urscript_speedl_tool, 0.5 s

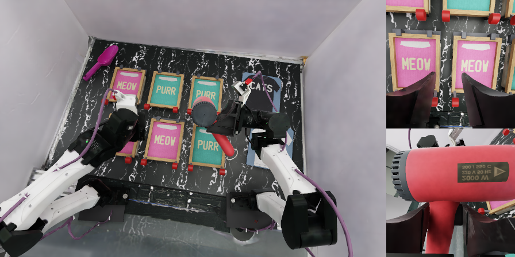R 59 571 191, -99 -7 10, -1 86 51, 54. L -203 690 222, 7 74 67, 100 -3 -8, 47. Camera 856, 1 95 30, 100 -1 0

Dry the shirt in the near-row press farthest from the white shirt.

speedl(in_tool([-0.031, -0.006, 0.044, 0.06, -0.15, 0.01]), a=5) # right
rq_move(154) # right
speedl(in_tool([-0.065, -0.105, -0.026, 0.00, -0.19, 0.00]), a=5) # left
rq_move(115) # left
